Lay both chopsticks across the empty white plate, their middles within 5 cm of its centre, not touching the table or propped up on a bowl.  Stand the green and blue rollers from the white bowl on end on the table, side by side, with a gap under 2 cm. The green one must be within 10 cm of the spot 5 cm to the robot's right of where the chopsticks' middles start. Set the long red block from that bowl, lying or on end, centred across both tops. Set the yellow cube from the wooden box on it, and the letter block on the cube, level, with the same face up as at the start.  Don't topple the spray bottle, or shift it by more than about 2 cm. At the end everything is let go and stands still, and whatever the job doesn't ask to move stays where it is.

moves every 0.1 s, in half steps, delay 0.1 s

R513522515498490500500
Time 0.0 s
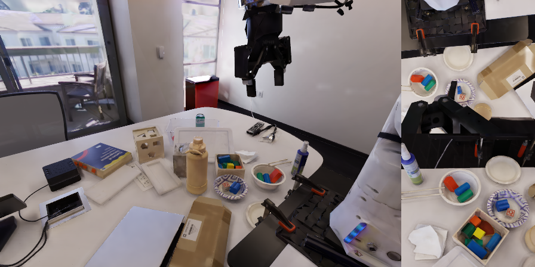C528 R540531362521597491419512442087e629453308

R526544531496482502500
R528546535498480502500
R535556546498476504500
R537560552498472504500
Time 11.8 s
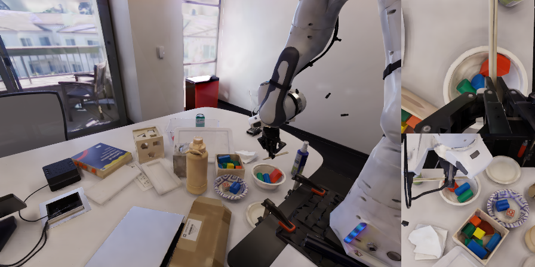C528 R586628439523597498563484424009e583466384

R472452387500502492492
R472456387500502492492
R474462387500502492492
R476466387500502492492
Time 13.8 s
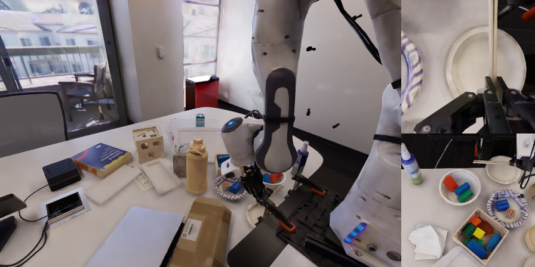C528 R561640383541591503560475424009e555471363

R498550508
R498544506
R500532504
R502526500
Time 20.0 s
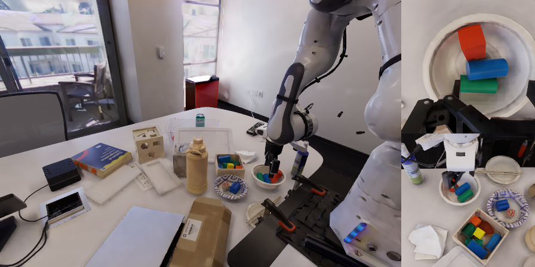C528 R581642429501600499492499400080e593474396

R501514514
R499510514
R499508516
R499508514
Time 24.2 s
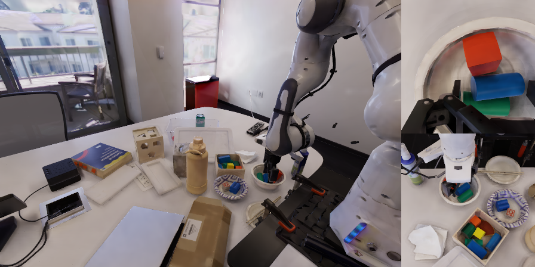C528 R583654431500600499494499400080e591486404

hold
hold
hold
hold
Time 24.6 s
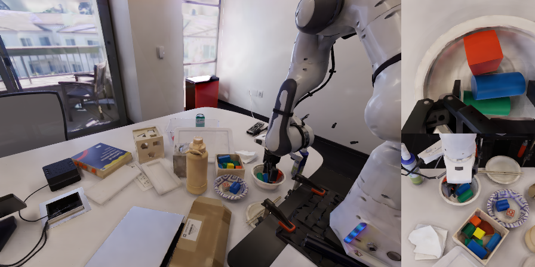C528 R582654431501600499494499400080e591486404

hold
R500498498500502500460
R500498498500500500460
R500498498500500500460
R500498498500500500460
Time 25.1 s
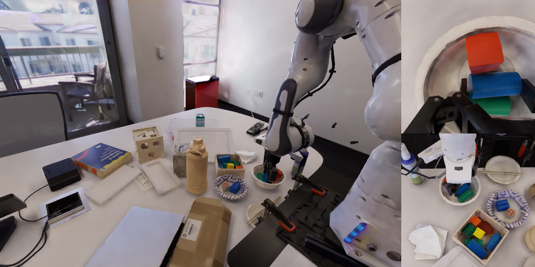C528 R582654431501600499494499400062e591486404

R500498498500500500460
R500498498500500500460
R500490496500500500460
R500480494
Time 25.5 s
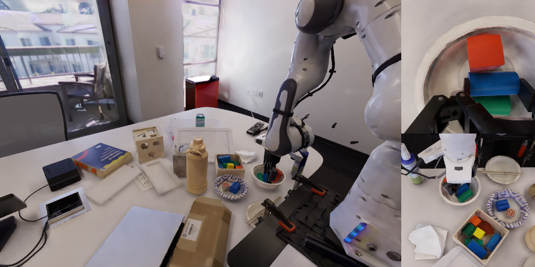C528 R582654431501600499494499400059e591486404

R500468494498510500490
R502456494496520498490
R504434498492532496490
R506418498488542497490
R509396518486548495490
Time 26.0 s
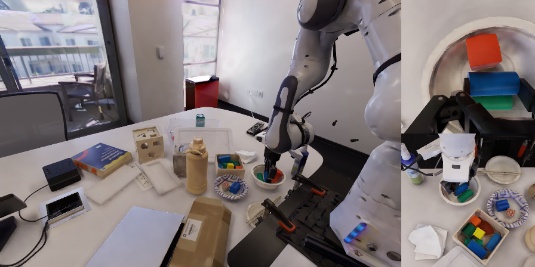C528 R583651432502600499484499401059e591482402

R512382533484552497490
R519392551486548497490
R522408565486542499490
R522428571488538501490
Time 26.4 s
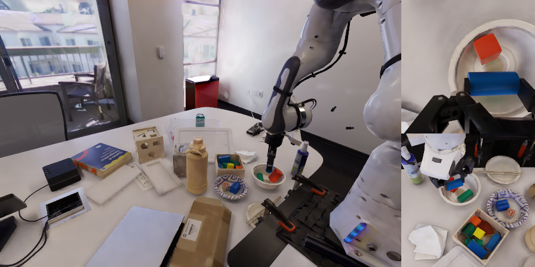C528 R585637438504600493461496408059e595472395

R513454549488528503490
R513472553488528503490
R517482559486532501490
R517488563486534501490
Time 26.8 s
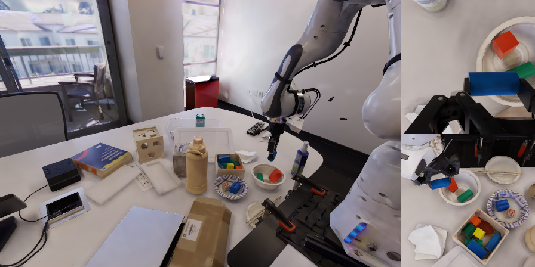C528 R590630448504599490448494415059e598469393

R526500575486536501490
R532514580486538501490
R530522572486536501490
R532534574486536501490
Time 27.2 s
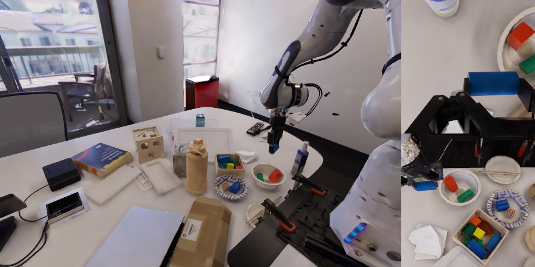C528 R595627458504599486434492425059e600472395

R532542574486538501490
R528542569486536503490
R530550568486536503490
R534558566486538503490
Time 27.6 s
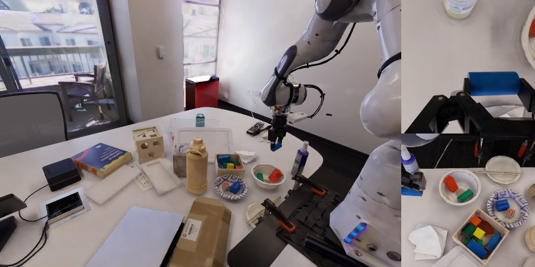C528 R601631468503598481422490438059e601479401

R529556560488536503490
R531564556488536503490
R533570552486538503490
R529566547486536505490
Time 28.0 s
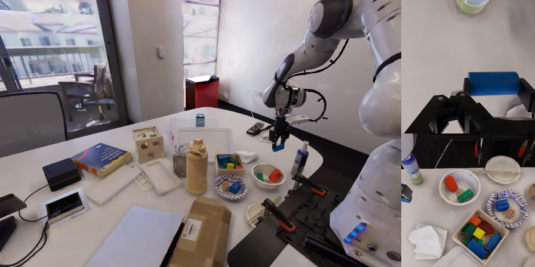C528 R608638476501597477412490453059e603489408

R524566535488536505490
R519562525488534505490
R513554515490530505490
R507544512490526505490
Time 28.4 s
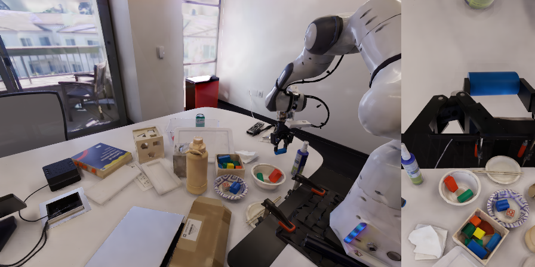C528 R614647480499597474405490469059e606499412

R498536506492520506490
R492530500492514508490
R490526497494510508490
R490524495494508508490
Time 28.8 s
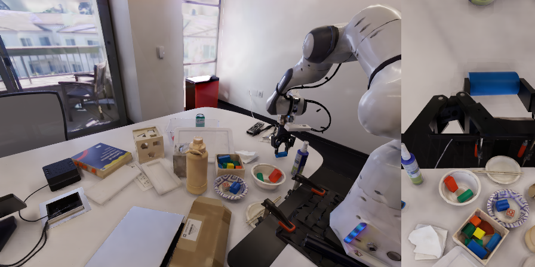C528 R616652481498596472403491477059e607505414

R490522495494508508490
R490522495494508508490
R488518497496508508490
R488514499496506508490
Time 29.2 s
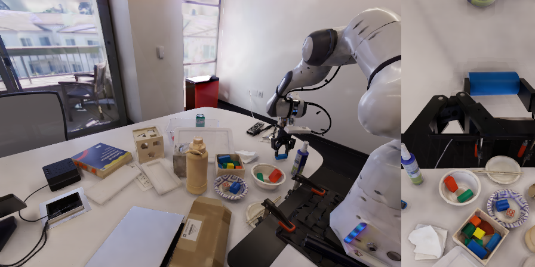C528 R617655480497596471403491479059e607507415

R488508501496506508490
R486506503496504508490
R486504503496504508490
R486506501496504508490
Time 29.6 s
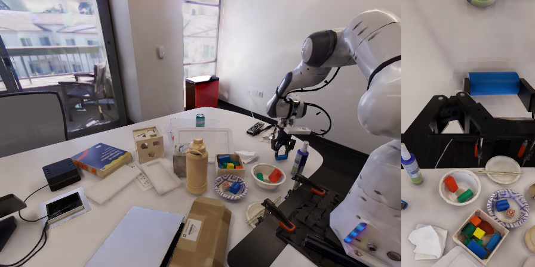C528 R617655480497596471403491480059e607508415

R490504499496504508490
R492504498498502506490
R494502500
R494500500
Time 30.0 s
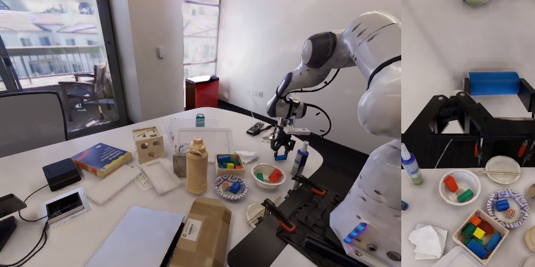C528 R616656480494595470402488483059e608509415

R496498500
hold
hold
hold
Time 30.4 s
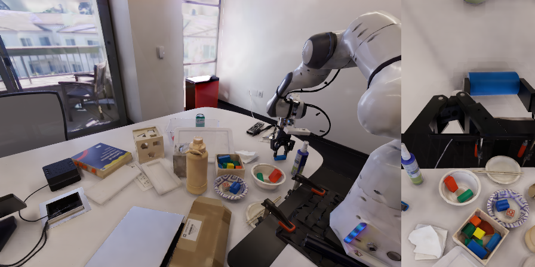C528 R615656480493595470403487482059e608509415

hold
R500498498500500500517
R500498498500500500517
R500498498500500500517
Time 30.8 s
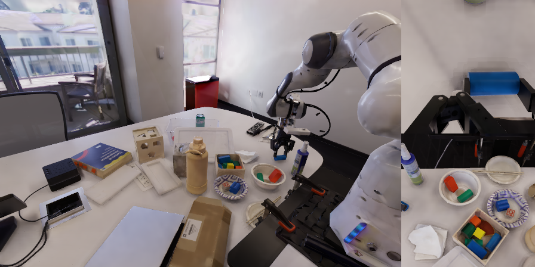C528 R615656480493595470403487482063e608509415

R500498498500500500510
R500486496
R500476494
R499462490502492502500
R499452484504486504500
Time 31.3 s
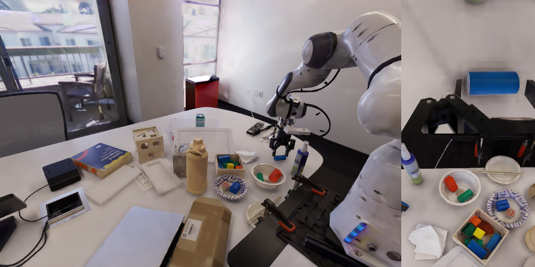C528 R615656480493595470403487481076e608508415

R494438472508472506500
R490428462514464507500
R477420453518456507500
R469414446518452507500
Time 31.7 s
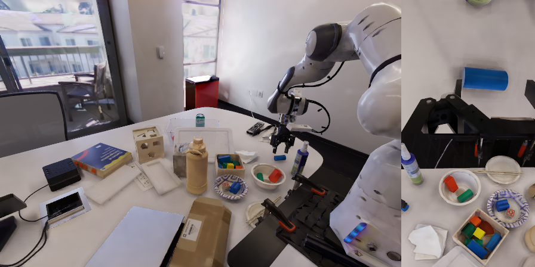C528 R614649480492596473406484469076e608502413

R456416434518450507500
R448420429520450507500
R444432423520450507500
R443440417520450507500
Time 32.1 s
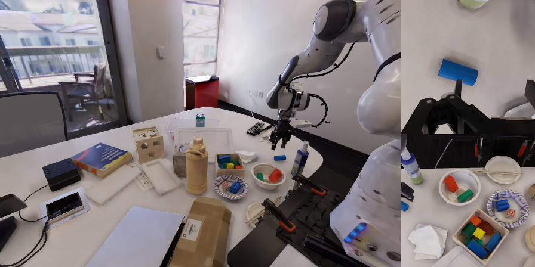C528 R606640474492598480417482447076e608489408

R443450415522448507500
R445458415522448507500
R445466413522450507492
R447470413522450507492
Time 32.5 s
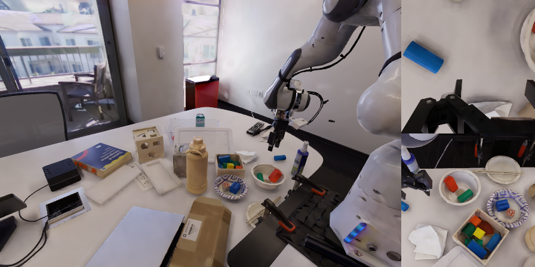C528 R596635465490599487434484427075e608479402

R449478413522450507495
R449482413522450507500
R453490410522450507500
R455494410522450507500
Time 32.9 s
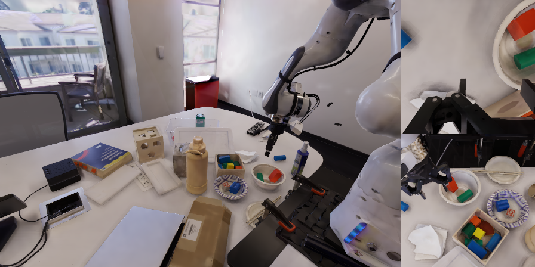C528 R586634454487599493454488412068e609474398

R461504410522450507500
R469508416522452507500
R480506435518464505500
R489512447514474503500
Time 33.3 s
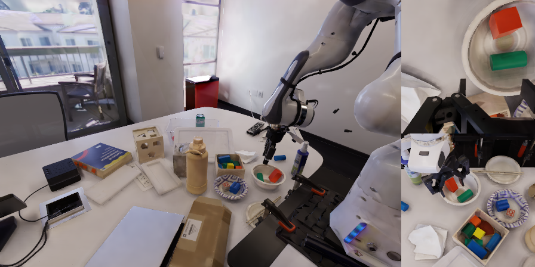C528 R579636442484599498477495403068e610473397

R494516458510484503500
R496520464508488504500
R494522468506490504500
R497516478506492502500
